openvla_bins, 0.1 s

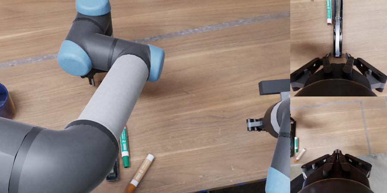R 274 66 1024, -2 15 99, 100 -8 3, 1. L -111 -46 1246, 2 57 82, -99 10 -4, 54. Camera 1138, 0 -44 -90

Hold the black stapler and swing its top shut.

128 128 128 128 128 128 0 128 129 129 130 128 128 162
